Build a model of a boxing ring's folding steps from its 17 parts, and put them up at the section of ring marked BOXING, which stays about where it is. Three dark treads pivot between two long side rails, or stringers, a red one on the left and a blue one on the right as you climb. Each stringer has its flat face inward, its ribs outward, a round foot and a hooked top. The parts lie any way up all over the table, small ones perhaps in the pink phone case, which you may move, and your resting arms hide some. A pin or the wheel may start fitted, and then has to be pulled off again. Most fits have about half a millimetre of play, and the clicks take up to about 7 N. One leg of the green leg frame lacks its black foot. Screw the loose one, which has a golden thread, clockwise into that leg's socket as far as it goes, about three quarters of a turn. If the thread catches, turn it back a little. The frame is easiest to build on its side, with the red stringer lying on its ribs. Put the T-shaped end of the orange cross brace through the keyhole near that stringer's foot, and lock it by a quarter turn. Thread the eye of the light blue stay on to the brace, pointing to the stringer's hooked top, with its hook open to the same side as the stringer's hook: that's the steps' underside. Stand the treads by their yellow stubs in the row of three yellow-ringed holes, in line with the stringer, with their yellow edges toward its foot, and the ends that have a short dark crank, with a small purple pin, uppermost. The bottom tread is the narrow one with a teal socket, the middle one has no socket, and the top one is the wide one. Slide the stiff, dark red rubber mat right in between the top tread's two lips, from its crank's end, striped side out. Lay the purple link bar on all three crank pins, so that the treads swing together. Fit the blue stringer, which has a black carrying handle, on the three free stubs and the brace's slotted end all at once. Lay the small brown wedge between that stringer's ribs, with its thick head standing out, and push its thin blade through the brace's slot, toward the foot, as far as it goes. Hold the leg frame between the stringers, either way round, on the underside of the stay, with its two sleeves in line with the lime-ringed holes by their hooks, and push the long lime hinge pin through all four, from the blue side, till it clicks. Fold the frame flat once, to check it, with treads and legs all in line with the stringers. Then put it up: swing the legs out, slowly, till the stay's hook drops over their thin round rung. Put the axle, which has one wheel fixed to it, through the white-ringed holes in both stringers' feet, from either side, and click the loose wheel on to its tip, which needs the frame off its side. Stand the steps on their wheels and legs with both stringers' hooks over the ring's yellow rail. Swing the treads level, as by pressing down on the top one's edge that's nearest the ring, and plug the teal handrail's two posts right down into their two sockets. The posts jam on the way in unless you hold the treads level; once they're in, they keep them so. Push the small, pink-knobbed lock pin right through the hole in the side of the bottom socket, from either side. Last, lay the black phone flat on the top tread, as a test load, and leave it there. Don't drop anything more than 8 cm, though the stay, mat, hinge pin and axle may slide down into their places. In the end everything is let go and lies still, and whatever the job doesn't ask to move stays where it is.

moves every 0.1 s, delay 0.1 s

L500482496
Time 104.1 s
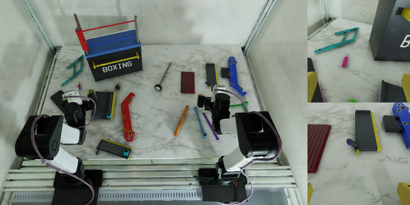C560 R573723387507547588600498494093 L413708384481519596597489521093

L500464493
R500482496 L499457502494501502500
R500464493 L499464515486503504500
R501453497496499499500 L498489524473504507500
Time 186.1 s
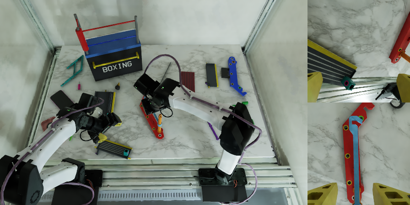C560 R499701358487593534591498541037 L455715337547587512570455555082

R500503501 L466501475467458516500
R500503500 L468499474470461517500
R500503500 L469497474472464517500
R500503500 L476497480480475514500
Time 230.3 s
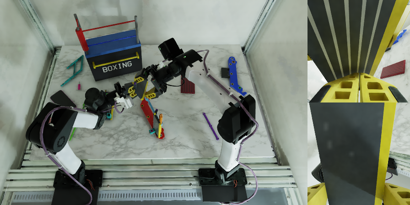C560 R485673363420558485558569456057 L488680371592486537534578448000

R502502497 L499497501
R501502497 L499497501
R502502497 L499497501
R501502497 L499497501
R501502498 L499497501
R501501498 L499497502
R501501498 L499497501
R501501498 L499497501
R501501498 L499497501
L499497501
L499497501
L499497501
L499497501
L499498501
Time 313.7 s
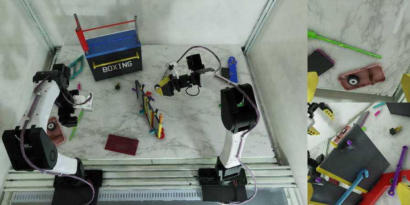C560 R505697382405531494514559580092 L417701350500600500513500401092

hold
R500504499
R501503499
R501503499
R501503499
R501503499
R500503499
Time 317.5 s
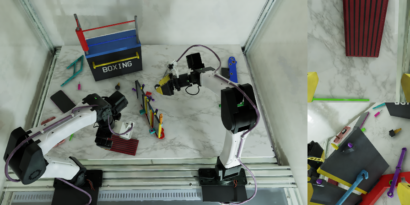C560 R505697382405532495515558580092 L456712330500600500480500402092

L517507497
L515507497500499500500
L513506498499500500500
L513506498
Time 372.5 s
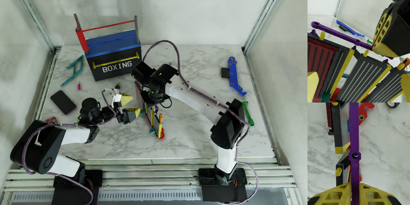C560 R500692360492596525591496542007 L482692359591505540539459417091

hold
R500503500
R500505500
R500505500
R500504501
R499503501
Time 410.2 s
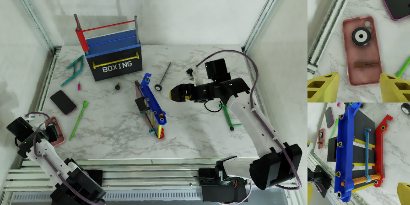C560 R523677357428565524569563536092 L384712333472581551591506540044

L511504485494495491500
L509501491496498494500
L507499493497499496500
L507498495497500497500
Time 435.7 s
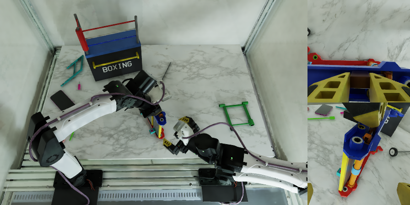C560 R518696330434535566563478574092 L505688351550583525542501409019

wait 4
L501500499
L501500498
L502500497
L501500498
L501500498
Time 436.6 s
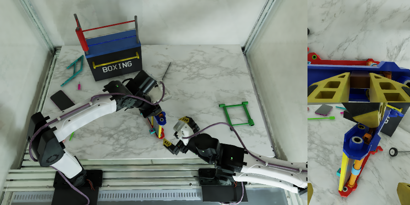C560 R518696330434535566563478574092 L505688351550583524543501410019

L501500498500500500517
L501500498501500500517
L501500498501501500515
L502497500
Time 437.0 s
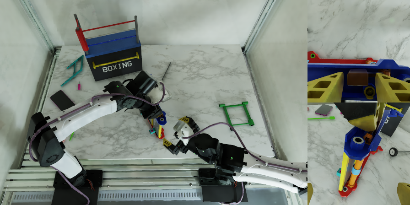C560 R518696330434535566563478574092 L505689350549584523543500410034

L502495503
L501495503
L500496501501500500500
L498498499500499501500
L499494500500498500540
L500489501501497499540
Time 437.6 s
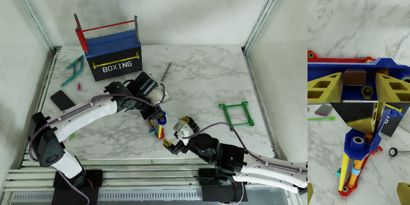C560 R518696330434535566563478575092 L505690350549584523542500409045

L502489498501498498537
L504492494500499499518
L505491493501499498509
L506492491
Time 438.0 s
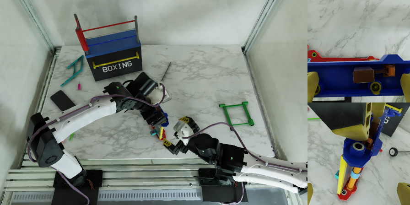C560 R518696330434535566563478575092 L505689349549584524544500410091

L505492492
L505494491
L503496493500500500500
L502497494
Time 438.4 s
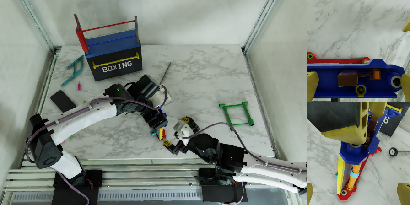C560 R518696330434535566563478575092 L507688346550583523543500410091

L501497495501500500500
L500496498
L498496501
L497496502
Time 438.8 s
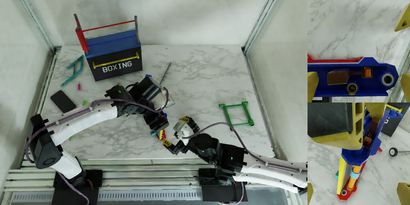C560 R518696330434535566563478575092 L508688344551583522541499409091

L497496502
L497497502
L497497502
L498499502
L498501502
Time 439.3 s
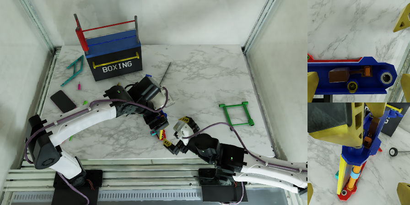C560 R518696330434535566563478575092 L508687344551583523541499409091

L499501502
hold
hold
hold
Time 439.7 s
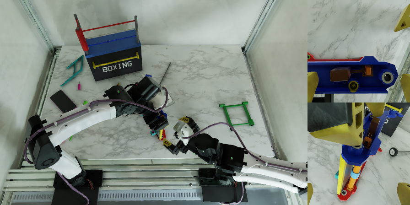C560 R518696330434535566563478575092 L508687344551583523542500409091

hold
L504501500500498499500
L507501500500497498500
L508503499501498498500
L509506499
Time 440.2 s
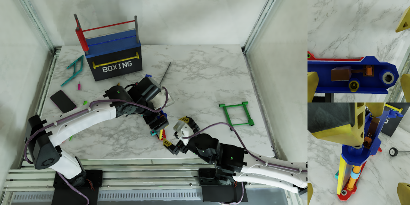C560 R518696330434535566563478575092 L508687344550583524544500410091

L507508499501500499500
L507506501
L506506502501500498500
L507503502
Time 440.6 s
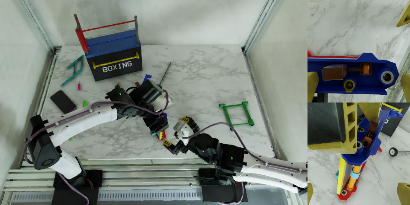C560 R518696330434535566563478575092 L507690343548584523544500410091

L507501502
L507500502
L507500502
L507500502
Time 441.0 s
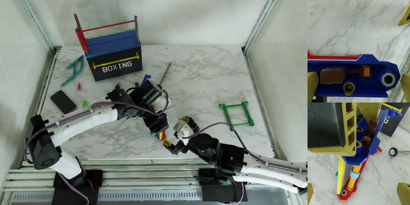C560 R518696330434535566563478575092 L507690343548584524545499410091

L507500502
L506500501
L505500501
L503500501
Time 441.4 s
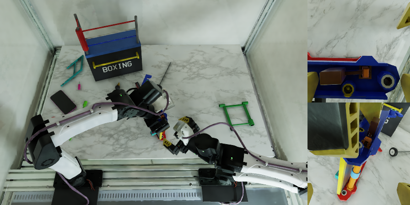C560 R518696330434535566563478575092 L508690343549584524544500410091

L502500501
hold
hold
L500501500499500501495
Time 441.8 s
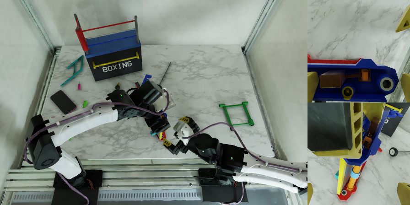C560 R518696330434535566563478575092 L509690343551583525544500410091

L500502500499500501495
L500501500499500501492
L500501500499500501492
L500501500499500501492
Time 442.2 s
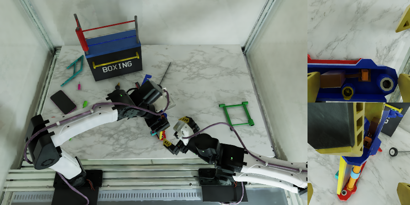C560 R518696330434535566563478575092 L509690343551583525544500410083

L500501500499500501492
L500501500500500501492
L500499500500500500492
L500498500500500500492
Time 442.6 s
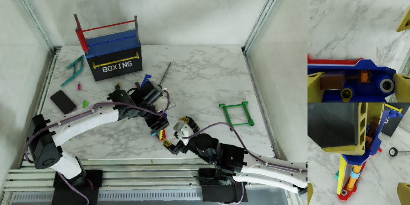C560 R518696330434535566563478575092 L509690343550583524544500410072

L499498501500500500492
L499498501500500500492
L499498501500500500492
L499498501500500500492
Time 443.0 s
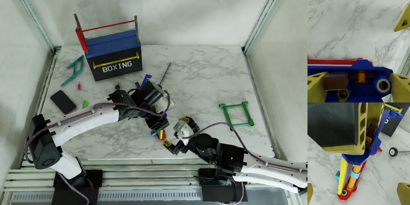C560 R518696330434535566563478575092 L509691342550583524544499410065

L499498501500500500495
L499498501501500500506
L499498501
L499498501
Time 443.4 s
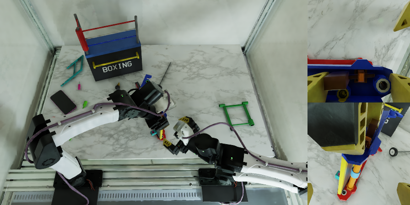C560 R518696330434535566563478575092 L509691342550583523544499410064

L499498501
L499498501
L500498501
L499498501
L499499501
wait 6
L500499501500500500516
L500499501500500500516
L500499500500500500510
L502499498
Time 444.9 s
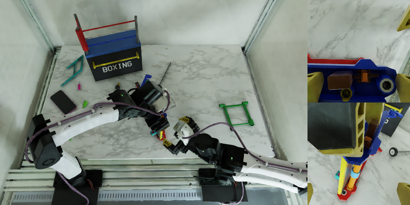C560 R518696330434535566563478575092 L509691343549583525545500410079

L502499497
L502499497
L502499497
L502499497
L501500497
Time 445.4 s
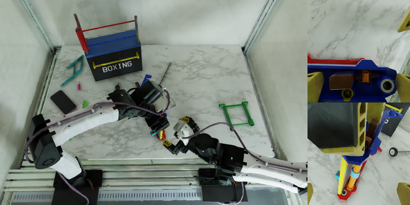C560 R518696330434535566563478575092 L509690344550583525545500411079

L500501498
L500502498
hold
R504500505500500500460 L495494497
R508500509500500500460 L490486495
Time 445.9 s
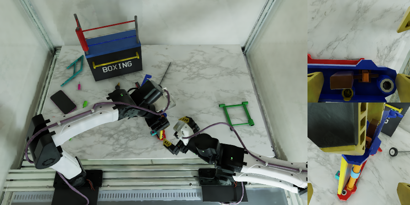C560 R518696330434535566563478575083 L509690343550583525545500411079

R512499512500500500460 L483473492
R512500510500499499477 L478461489
R512502508499498498486 L482469491
R511503508497498497500 L487484494
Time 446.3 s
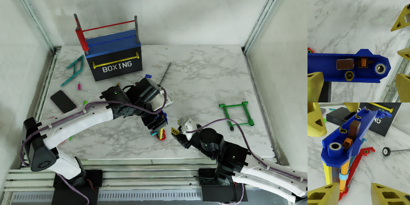C560 R522694335436533569567481572032 L505682341550583525545500410079

R513499512491503497500 L492500496
R513491516486507498500 L495506499498500503500
R512478525478515501500 L497505500
R512474533471523504500 L499503501
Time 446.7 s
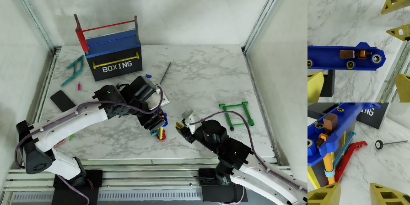C560 R527693341442541571572485568031 L503679340550583525544501410079

R509479541468528506500 L500502501
R507487545466532506500 L501502500
R503500550468533506500 L501502500
R500506554470534507500 L501502500
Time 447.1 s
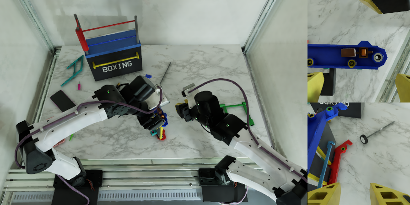C560 R528685357460560569588505546031 L502679340549583525545501411079

R498516558474535506500 L501502500
R498521562477536505500 L501502500
R498531563480535503500 L501502500
R501539563482534502500 L501502500
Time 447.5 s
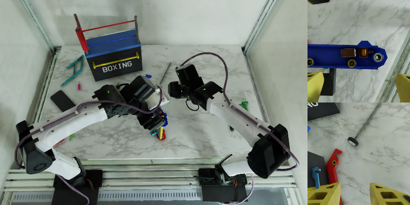C560 R523690378477576560597519513031 L502679340549583525545501410079

R505547560484533500500 L501502500
R507552557485532499500 L501502500
R507549548488527498500 L501502500
R506544541490524498500
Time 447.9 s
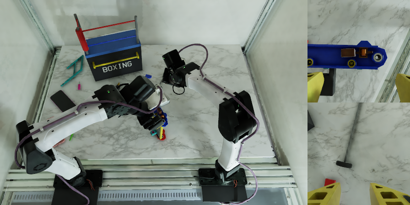C560 R520703397489584553596522485031 L503679340549583525545501410079

R503530529493517497500
R500518523495513496500
R499510516496508496500
R499507513496506495500
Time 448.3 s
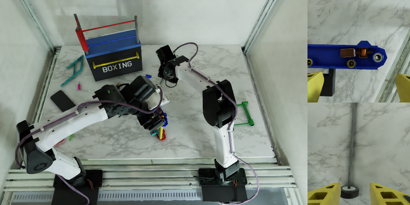C560 R516714411496587549592523467031 L503680340549583525544500410079

R498509509496505494500
R498511508495504493500
R503513502495503493500
R506514496494503493500
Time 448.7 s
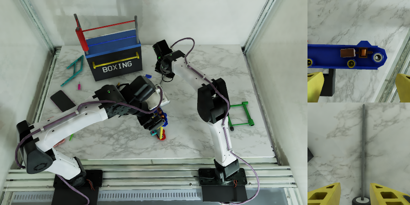C560 R513712417496587550590524465031 L503680340549583525544500410079

R508513491494502493500
R507512492495502493500
R507511494496502494500
R507511494496502494500
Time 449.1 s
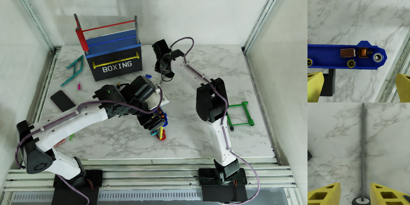C560 R513713417498587548590523464031 L503680340549583525544500410079

R505510495497502495500
R504507496498501496500
R502503498
hold
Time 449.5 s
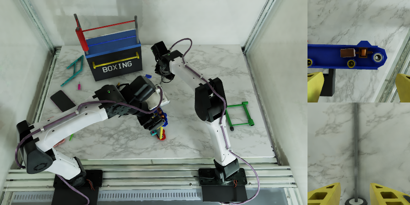C560 R514716416502589546591517462030 L503680340549583525544500410079

hold
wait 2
R500506505
R500513509499500501500
R500519512
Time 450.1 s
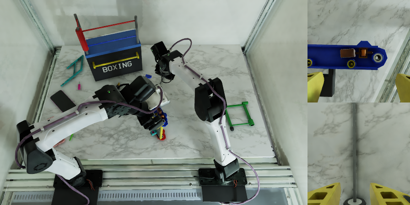C560 R515716416503589546591516462030 L503680340549583525544500410079

R500523514
R499521513
R499516516501499503500
R499513519503500504500
